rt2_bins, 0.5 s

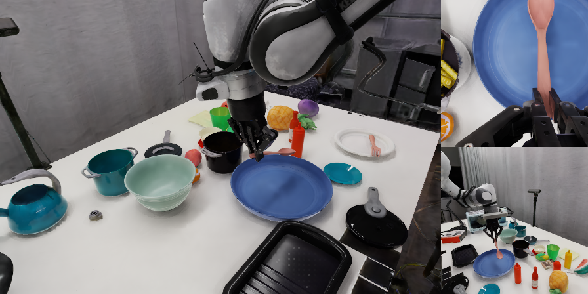R 597 115 135, -7 -22 -97, -98 18 3, 13. Camera 295 572 492, 57 -63 -53, -76 -65 -4

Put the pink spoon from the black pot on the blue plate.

0 92 129 101 107 132 138 254
